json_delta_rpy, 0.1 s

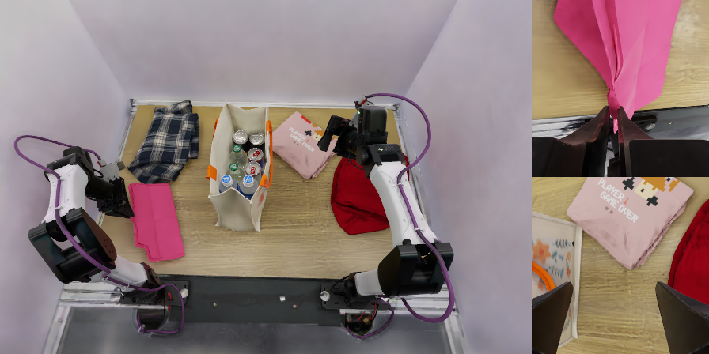R 403 -232 233, 73 21 -65, -3 -94 -34, 84. L 219 393 112, 10 -25 -96, 24 -93 26, 9. Camera -97 -34 957, 47 1 -88, 2 -100 0

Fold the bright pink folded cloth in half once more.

{"left": {"position": {"x": -0.3, "y": 1.4, "z": -2.7}, "grip": 0.00}}
